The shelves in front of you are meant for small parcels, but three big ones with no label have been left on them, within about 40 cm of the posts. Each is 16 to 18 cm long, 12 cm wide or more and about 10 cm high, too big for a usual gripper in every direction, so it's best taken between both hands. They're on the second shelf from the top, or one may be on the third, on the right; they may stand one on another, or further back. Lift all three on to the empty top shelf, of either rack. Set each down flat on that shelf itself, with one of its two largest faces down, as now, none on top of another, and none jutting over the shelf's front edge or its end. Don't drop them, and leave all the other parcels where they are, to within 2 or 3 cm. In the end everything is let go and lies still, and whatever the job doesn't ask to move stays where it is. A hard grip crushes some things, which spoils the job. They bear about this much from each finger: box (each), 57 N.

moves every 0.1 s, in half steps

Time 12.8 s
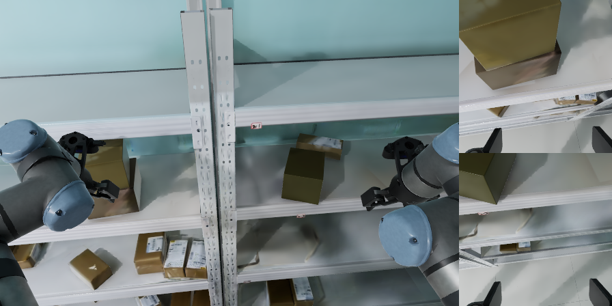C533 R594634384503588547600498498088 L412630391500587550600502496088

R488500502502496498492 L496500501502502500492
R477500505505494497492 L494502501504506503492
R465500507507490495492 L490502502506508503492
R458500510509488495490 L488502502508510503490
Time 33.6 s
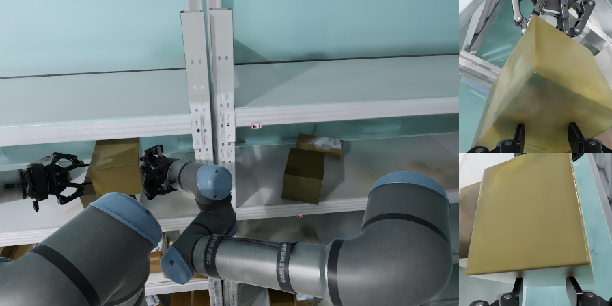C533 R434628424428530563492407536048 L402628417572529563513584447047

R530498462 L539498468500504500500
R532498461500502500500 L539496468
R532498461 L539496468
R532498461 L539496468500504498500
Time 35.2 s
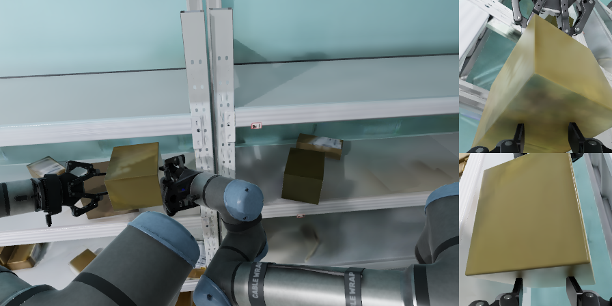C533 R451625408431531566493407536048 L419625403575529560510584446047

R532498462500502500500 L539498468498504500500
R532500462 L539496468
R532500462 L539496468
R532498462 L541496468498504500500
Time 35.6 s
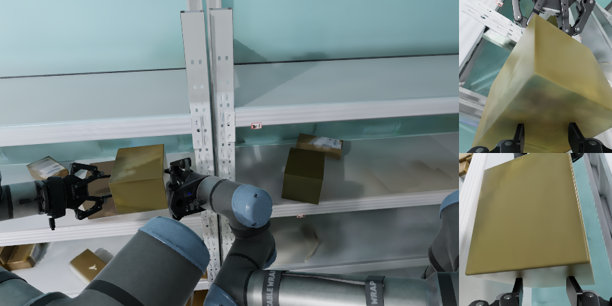C533 R456624404432530567494407536048 L424624399575529559509584446047

R532500462 L541498468
R532500462498502500500 L541498468
R532500462 L539498468498504498500
R530498462 L539496468
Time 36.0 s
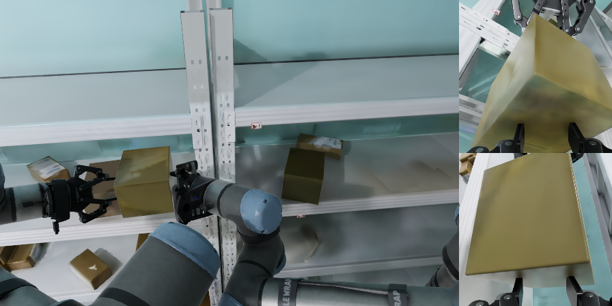C533 R460623400432530567494407536048 L428623395576530558509583446047

R530498462 L539496468
R530496464 L539494468500504498500
R530494464500502500500 L539492468
R530492464 L539490468
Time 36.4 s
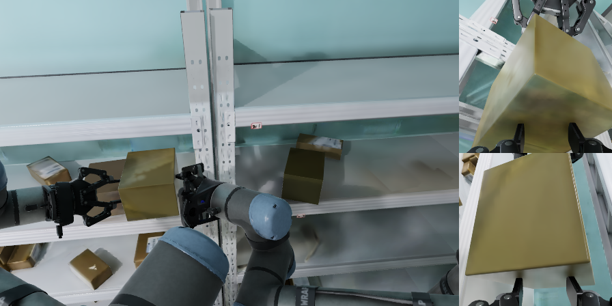C533 R464622396433531568494407537048 L432623392577529557509583446047

R530490464 L537488467
R528486466 L537484469500504500500
R525482467 L535480471
R523476469 L533474473
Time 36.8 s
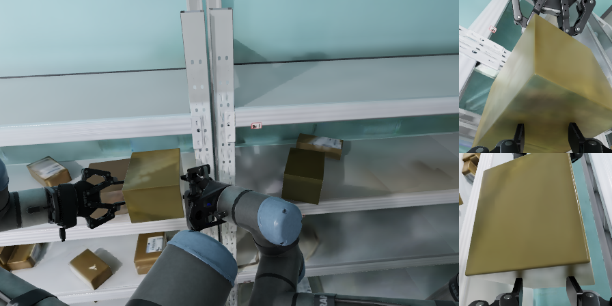C533 R468621392434530568495407536048 L436621388577529557508584446047

R521472471 L531470472
R516468472 L526466476
R514464476 L524462477
R512462478 L521460479
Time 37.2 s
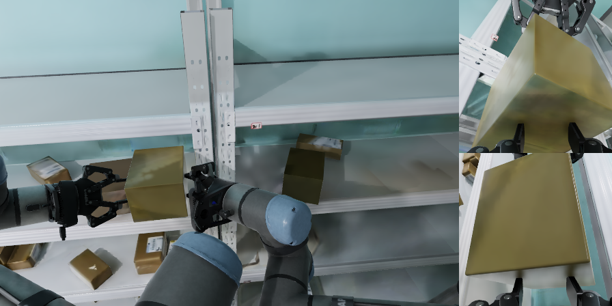C533 R471617389434530569495407536048 L439617386577529556508584446048

R507460481 L517458482
R504458484 L515456484
R502456486 L512454486
R500456488 L508454487
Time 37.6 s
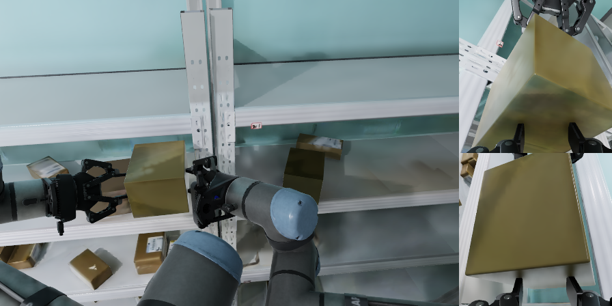C533 R473611388434530569495407536048 L440612384577529556508584446048

R498454490 L506452489
R495454491 L505452491
R493454493 L503452492
R493454495 L503452494498500498500
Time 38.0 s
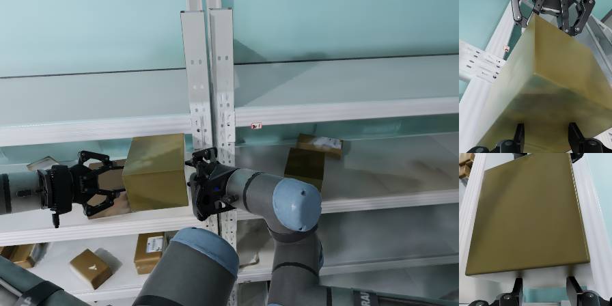C533 R473605387434530569495407536048 L441605383577529556508584446048

R491454495 L501452494
R491454495 L501452494
R491454495 L501452492
R491454495500496500500 L501452492498498500500
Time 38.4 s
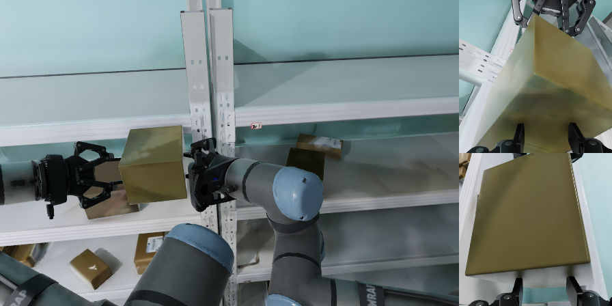C533 R473599387434530569495407536048 L440599382577529557508584446048

R491454495 L501452492
R491454493 L503452494
R491454493 L503452494
R491454493 L503452494
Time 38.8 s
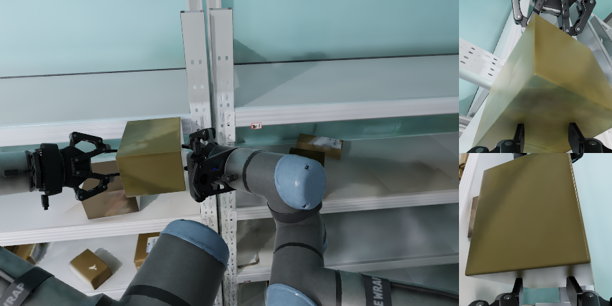C533 R473594386433530568495407536048 L440594382577530557508583446048

R491452495 L501452494
R491452495 L501452494
R491454495498496500500 L501452492
R491454495 L501452492500500498500
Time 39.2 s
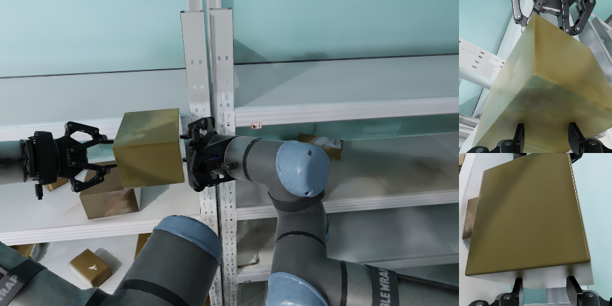C533 R473588386433530568495407536048 L440588382576530557509583445048

R491454495 L501452492
R491454495 L501450492
R491456495 L501450494
R490456496 L501450494500498500500
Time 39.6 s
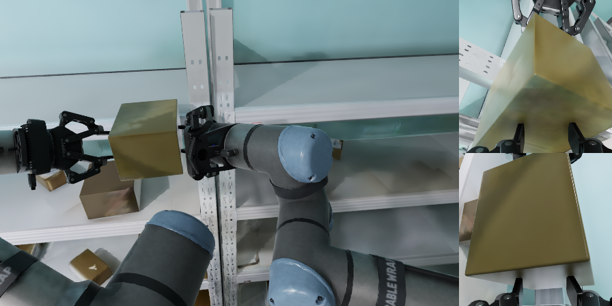C533 R472582386432530567495407536048 L440582381576529558509584446048

R490456496500496500500 L501452494
R488456496 L501452494
R489456494 L501452494
R488456496 L501452494
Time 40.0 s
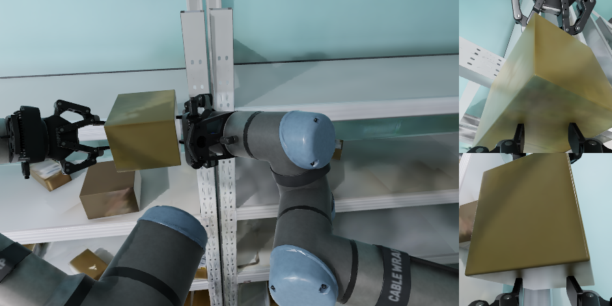C533 R472575385432530567494407536048 L439575381576529559510584446048

R488456498 L501452496
R488456498 L499452496
R484458501 L496454499
R481460505 L493454503
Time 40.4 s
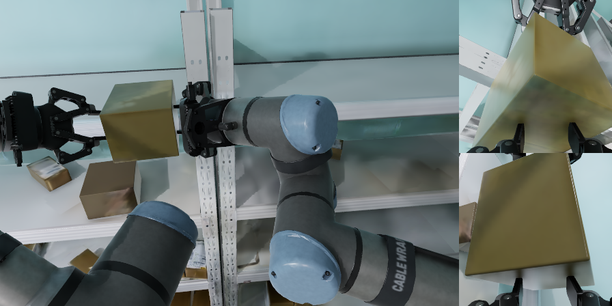C533 R471569385431530566494407536048 L439570381575529559510584446048

R478462513 L489458508
R473466516500496498500 L486462514498500500500
R470472522 L483468520
R468478525 L480472523
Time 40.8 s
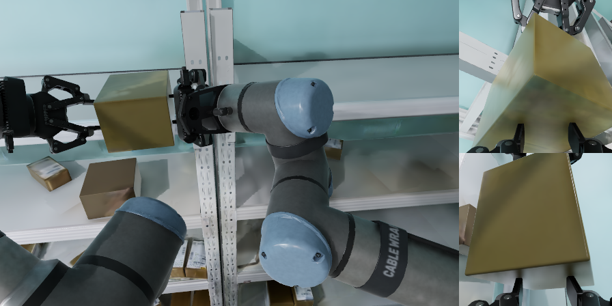C533 R469564387431530566494407536048 L436565382575529559510583446048

R465484531 L475480529
R463492533 L475486531
R460496534 L473492532
R460500534 L472496534
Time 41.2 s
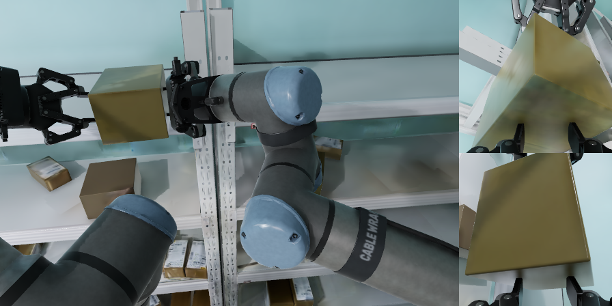C533 R466562391431530566493407536048 L433563386575529559510583446048

R460504536 L472498534
R460506536 L472500536
R460506536 L472502536
R460508536 L472502536
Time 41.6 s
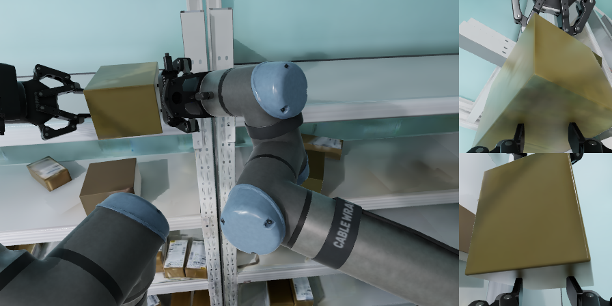C533 R462562395431530566493407536048 L429563390575529559510583446048

R460508536 L472502536
R460508536 L470502536
R460508536 L472504536
R460508536 L470504536
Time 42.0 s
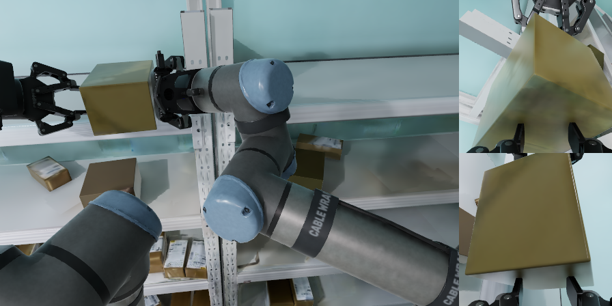C533 R458562400431530566493407536048 L425563395575529559510583446048

R460508536 L472504536
R460508536 L472504536
R460508536 L472502536
R460508536 L472502536
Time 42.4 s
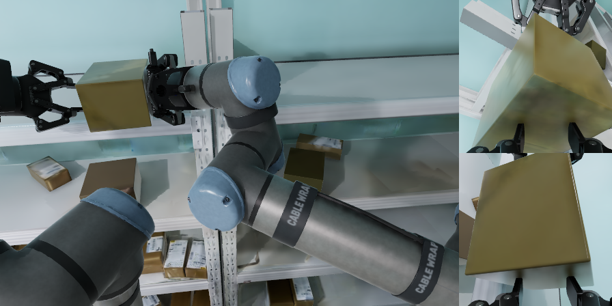C533 R455563404431530566493407536048 L422563399575529559510583446048

R460508536 L470502536
R460508538 L470504536
R460508536 L472504536
R460508536 L472504536
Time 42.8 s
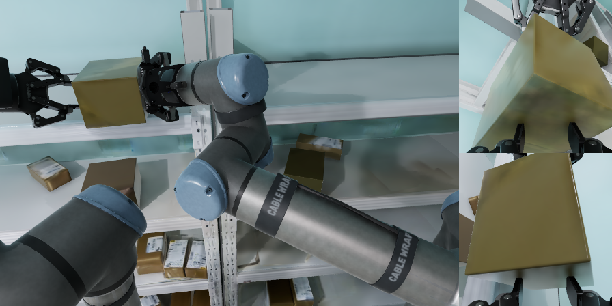C533 R450563409431530566493407536048 L417563404575529559510583446048

R462508537 L472504536
R460508536 L472504536
R460508536 L472504536
R460508538 L470504538
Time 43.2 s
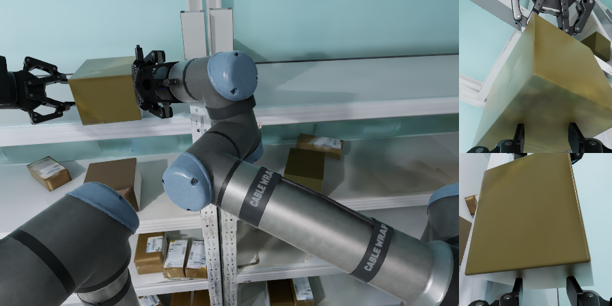C533 R446563413431530566493407536048 L414564408575529559510583446048

R460508538 L470504538
R460508538 L470502538
R462508537 L472502536
R462508537 L472502536
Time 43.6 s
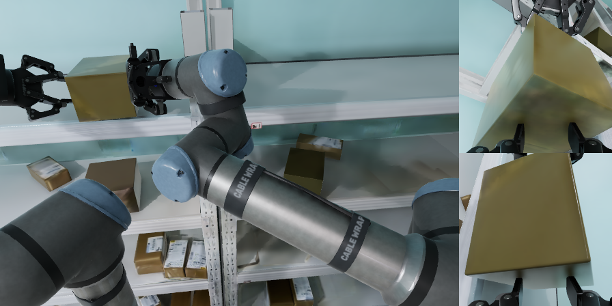C533 R442563418431530566493407536048 L410564413575529559510583446048

R462508537 L472504536
R462508537 L472504536
R462508537 L470504538
R462508537 L470504538
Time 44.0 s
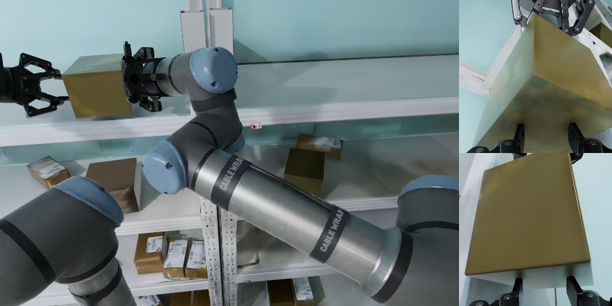C533 R438564423431530566493407536048 L406564417575529559510583446048

R462510537 L470504538
R462510537 L470504538
R462510537 L472504538
R462510537 L472504538
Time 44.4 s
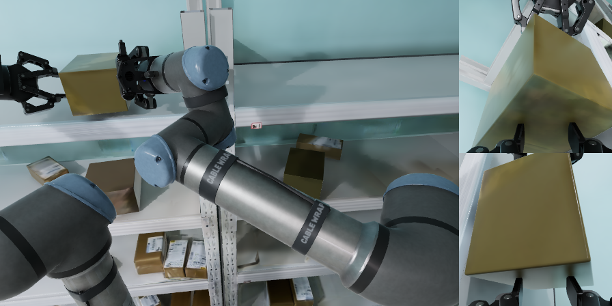C533 R435564427431530566493407536048 L402564422575529559510583446048

R462510539 L470504538
R460510536 L470504538
R460510536 L470504536
R462510537 L472504536
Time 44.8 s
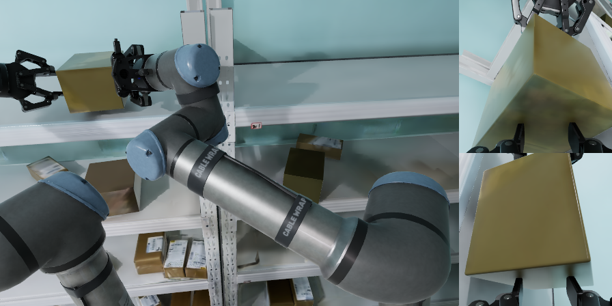C533 R431564431431530566493407536048 L398565426575529559510583446048

R469510528 L480504527
R472510526 L482506526
R474512524 L482508524
R474512522 L484508524
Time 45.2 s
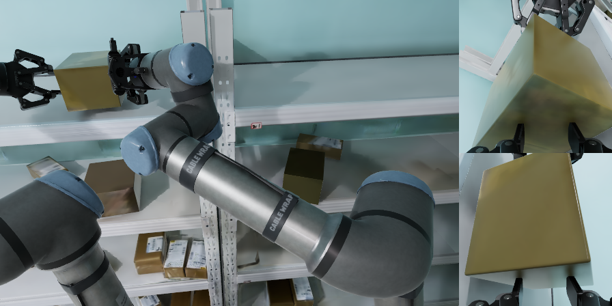C533 R428565435431530566493407536048 L396565429575529559510583446048

R477516521 L484510522
R477518519 L487514520
R479520517 L487514518
R482522513 L492518513
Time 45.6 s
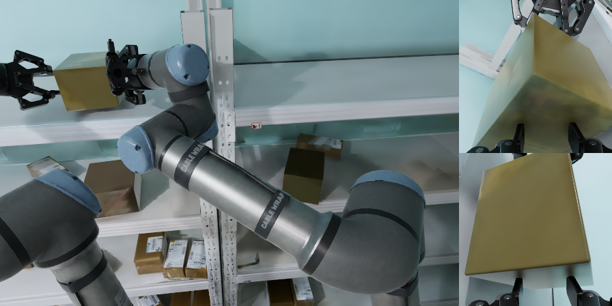C533 R426566437431530566493407536048 L393566432575529559510583445048

R486524510 L495518509
R489524506 L497520508
R491522505 L499518504
R491522503 L502516502
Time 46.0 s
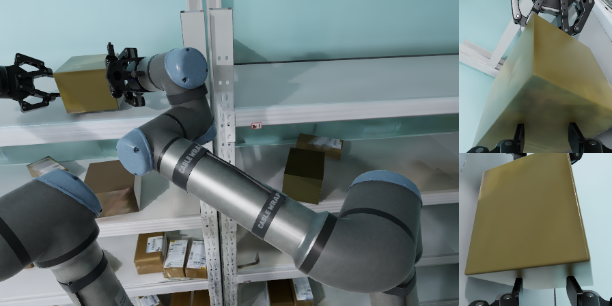C533 R425568438431530565493407536048 L392569433575529559510583445048

R494522501 L502514500
R494520501 L504514501
R498518502 L502510500
R500514502 L500506498
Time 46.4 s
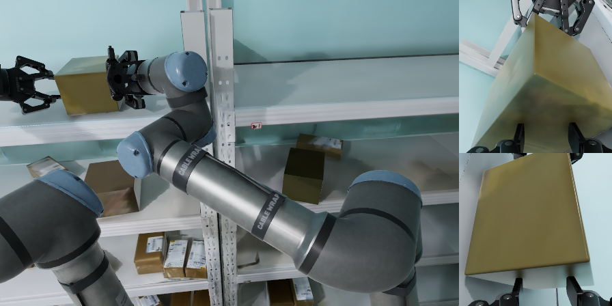C533 R425569438431530566493407536048 L392570433575529559510583446048

R502510500 L496504497
R502508500 L496504497
R504506501 L494502499
R504504501 L492502499
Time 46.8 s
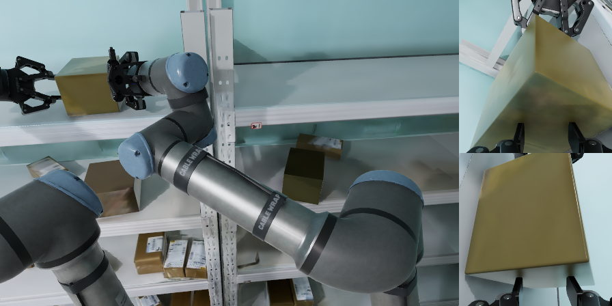C533 R425570438431530565493407536048 L392570433575530559510583445048

R506502503 L492500501
R508502503 L490500500
R510502504 L490500500
R510500504 L488500500
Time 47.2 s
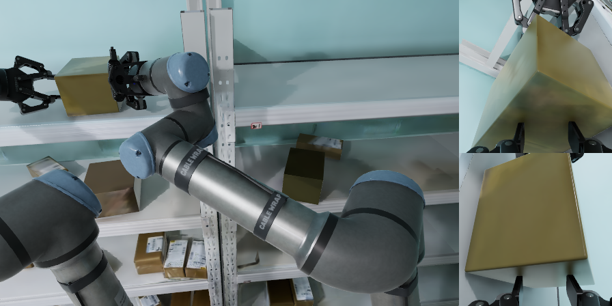C533 R425570438430530565493407536048 L392570433576530558510583445047

R510500504 L488500498
R509500505 L488500498
R509500505 L488500498
R509500505 L488500500
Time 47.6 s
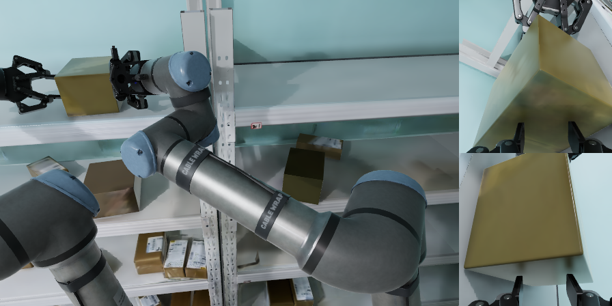C533 R426569438430530565493407536048 L391569432576530558510583445047

R509502505 L490500500
R508502503 L492502501
R506502503 L494502501
R504504503 L494502501
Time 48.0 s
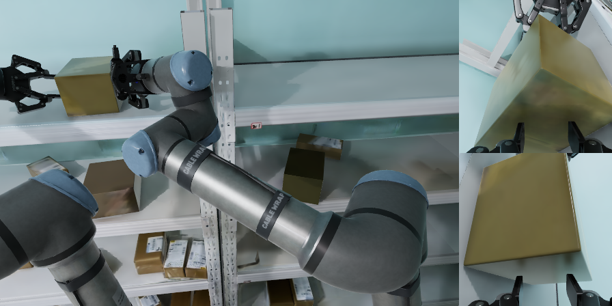C533 R427569438430530565493407536048 L390569432576530558510583445047

R503504505 L496502501
R503504505 L496502501
R502502502 L496502501
hold
hold
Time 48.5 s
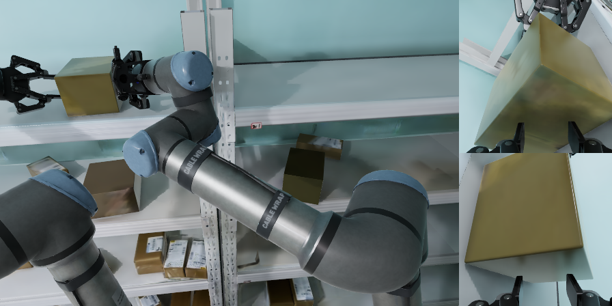C533 R427570439430531565493407536048 L390569433576530559510583445047

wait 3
R502500488 L504500486
R504500476 L506500475
R506500464 L508500465
R507500457 L511500457
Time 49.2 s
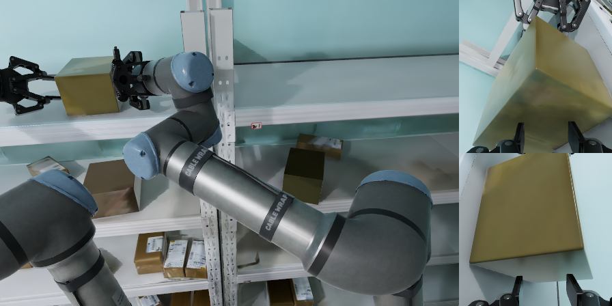C533 R428569437431531565493407536048 L390569430575530559510583445047

R507500453 L511500453
R508500451 L512500451
R508500451 L512498449
R508500451 L512498451
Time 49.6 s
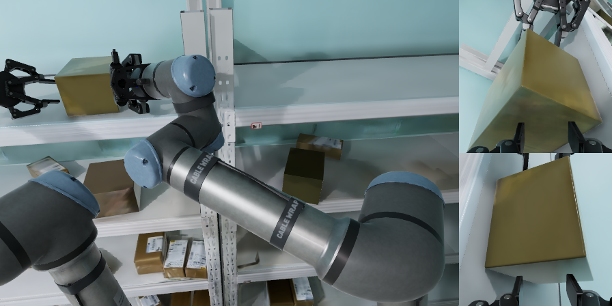C533 R429569431431531565493407536048 L391570425575530559510583445047

R508500451 L512498451
R508500451 L512500451
R508502451 L510500451
R510504451498502500500 L509502453
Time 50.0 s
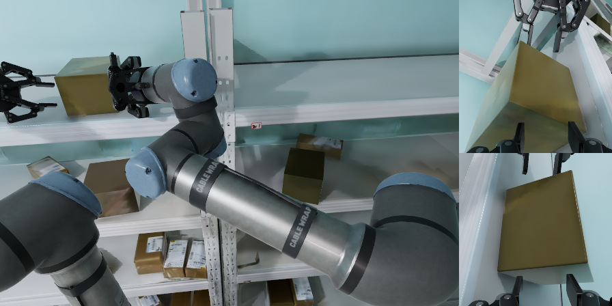C533 R430569425431531565493407536048 L392569419575530559510583445047

R512506451 L507504455
R513508453 L502508458500498502500
R515510454 L500510460500496502500
R517514456496500499500 L496514463497494504500
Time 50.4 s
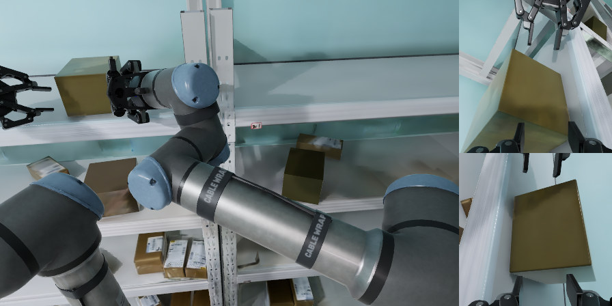C533 R431570420431531566493407537048 L392570414575530559510583445047

R519516458 L493518467497494504500
R521518459 L490520470497494504500
R522522461496500499500 L488522472497494506500
R524524463 L488524476495492505500
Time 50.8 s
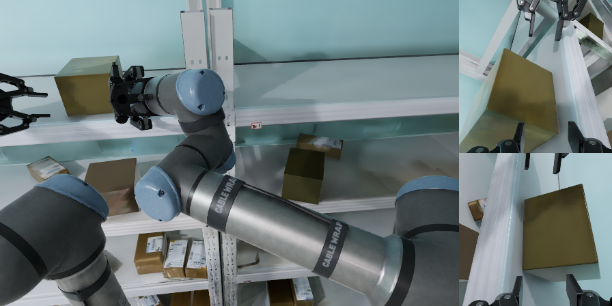C533 R434572415431532565493408538048 L391573410573532561510583445047

R524526463494500499500 L485524477495492505500
R526526464 L485526477495492505500
R526526464494502497500 L483526477495492505500
R526526464 L483526477495492505500
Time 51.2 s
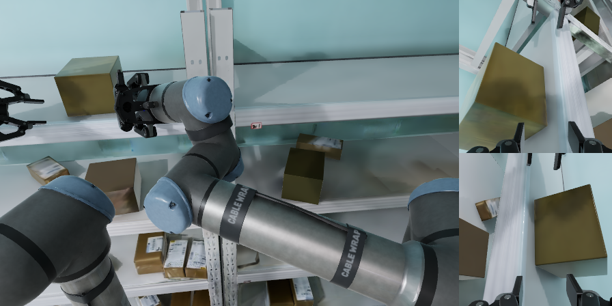C533 R437575411432534565492408540048 L389576407570535562510582443047

R526526466494502497500 L483526479497492506500
R524526465 L483526479497492506500
R524528465 L483528479497492506500
R524528465494500497500 L483528479495492507500
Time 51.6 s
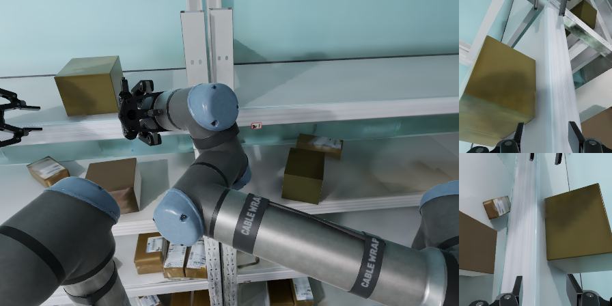C533 R440578407432536565492409541048 L386579405567537564509581443047

R526528466 L483528479495492507500
R526528466 L483528479495492507500
R526528466494500499500 L483528479495492505500
R526528466 L483528479495492505500
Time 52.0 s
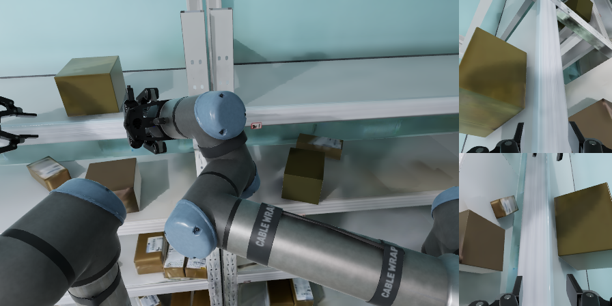C533 R443581403433537564491410543048 L385582403564540565509580441047

R523530467494502499500 L483530479495492505500
R523532469494502497500 L483532481495490505500
R523532471494502497500 L483534481497490506500
R522536473494500497500 L482536483497490508500
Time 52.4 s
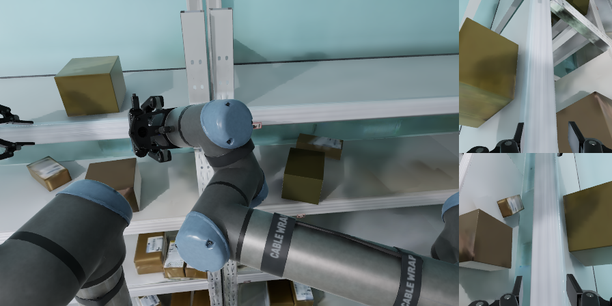C533 R446584399433539564491411545048 L382585400561543567509580440047

R520538475494500497500 L482540485497492508500
R520540477494500497500 L482542485495492507500
R517542482494500497500 L484544487495492505500
R514544486492502497500 L483544489495492505500
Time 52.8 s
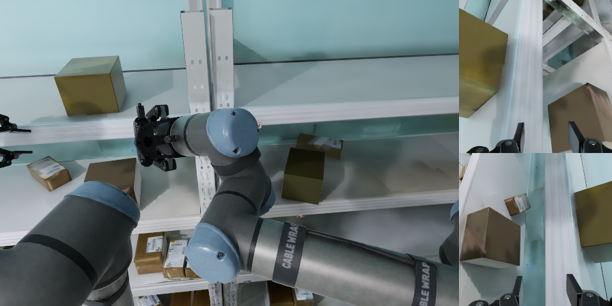C533 R449589397434541563490412547048 L380590399557546568509579439047

R512544488492502497500 L485544492495492505500
R509546493492502497500 L487546494497494506500
R507546495494502497500 L486548496497494506500
R506546499494500499500 L488548498497494504500
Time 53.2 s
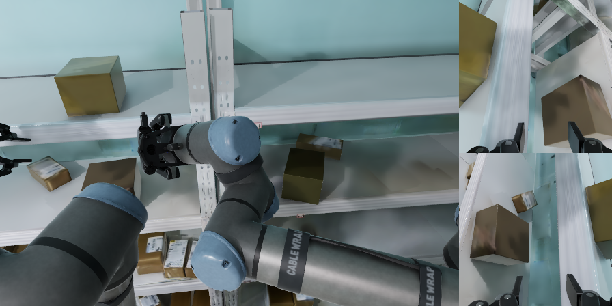C533 R450595396435544562489414549048 L378596398553549569509578438047

R504546503494500499500 L488548500497494504500
R501546506494500499500 L490548502497494504500
R500546510494502499500 L489548504497494504500
R498546512494502497500 L491548505497496504500
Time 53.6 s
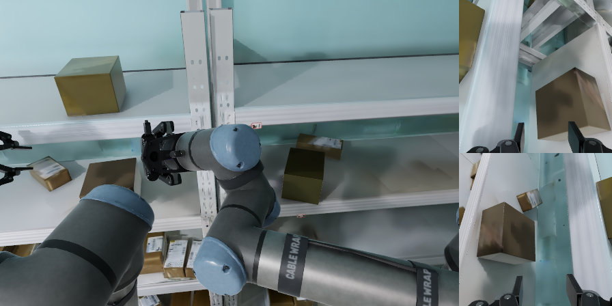C533 R451600396435545561489415551048 L376602398551550570509577437047

R496548516494502497500 L491548507
R495548517494500497500 L493548509498496502500
R493548519494500497500 L495548509
R493548521494500497500 L494546511498496502500
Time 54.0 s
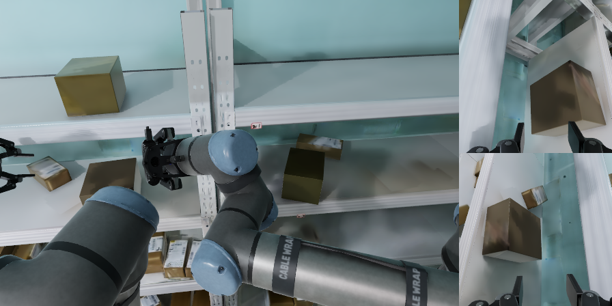C533 R450605398436547561489416553048 L375608399549551570510577437047

R493548521494500497500 L496546512
R490546523494502497500 L496544512497496504500
R490546525494502499500 L498544512
R488544526494502499500 L498544514
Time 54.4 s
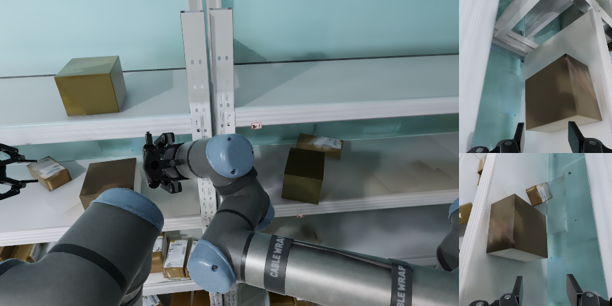C533 R449610401437549560488417555048 L374613400548553570510576436047

R488544526 L498544514
R488544526494500497500 L498544514
R488544526 L498544514500498502500
R487544528 L500542516
